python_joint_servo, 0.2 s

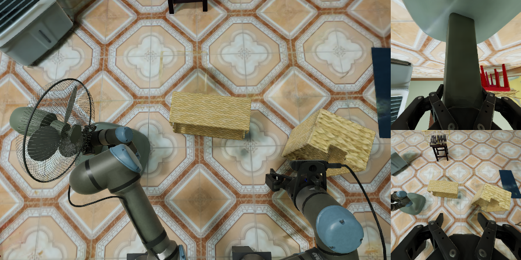R joints -72 -55 -112 -77 84 16, 379 -273 763, 47 1 -88, 0 -100 -1, 88. L joints -64 -160 -93 24 144 -223, 590 595 244, -1 89 -46, -100 -2 0, 85. Camera 310 -18 1588, 24 2 -97, -2 -100 -2
right.servo_j([-1.265, -0.958, -1.957, -1.345, 1.465, 0.278])
right.gripper.move(0.088)
left.servo_j([-1.121, -2.787, -1.618, 0.420, 2.516, -3.891])
left.gripper.move(0.085)

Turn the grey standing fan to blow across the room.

left.servo_j([-1.124, -2.780, -1.611, 0.369, 2.538, -3.935])
left.gripper.move(0.036)
